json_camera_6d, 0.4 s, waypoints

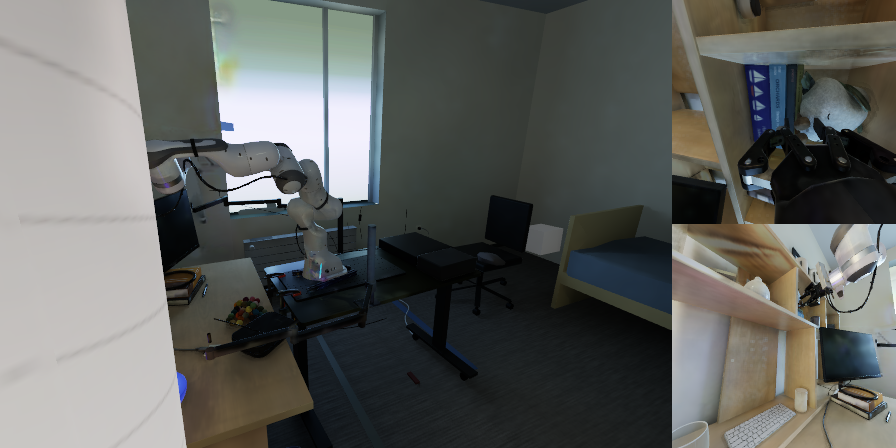R -828 -126 1007, -90 33 -29, -21 -91 -37, 49. Camera 784, 0 -96 -29
{"arm": {"position": [-0.828, -0.126, 1.007], "rotation": [0.385, 0.272, -0.882, -0.208, -0.905, -0.371], "gripper": 0.049}}

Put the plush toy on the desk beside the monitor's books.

{"arm": {"position": [-0.834, -0.123, 1.004], "rotation": [0.397, 0.264, -0.879, -0.211, -0.906, -0.368], "gripper": 0.049}}
